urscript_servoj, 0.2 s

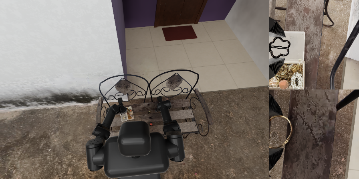R joints -25 -12 9 -56 3 68 19, 424 -317 2, 13 2 -99, 12 -99 0, 64. L joints -30 9 -32 -57 75 55 53, 436 107 38, 13 0 -99, 11 -99 1, 43. Camera -14 -9 1477, 45 -3 -89, -10 -100 -2
servoj([-0.4350, -0.2078, 0.1586, -0.9831, 0.0534, 1.1830, 0.3299]) # right
rq_move(83) # right
servoj([-0.5183, 0.1515, -0.5506, -1.0024, 1.3055, 0.9648, 0.9270]) # left
rq_move(138) # left

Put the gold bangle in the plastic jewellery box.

servoj([-0.4340, -0.2146, 0.1658, -0.9866, 0.0364, 1.1830, 0.3240]) # right
rq_move(192) # right
servoj([-0.5431, 0.1513, -0.5917, -0.9619, 1.3262, 0.9411, 0.9212]) # left
rq_move(97) # left
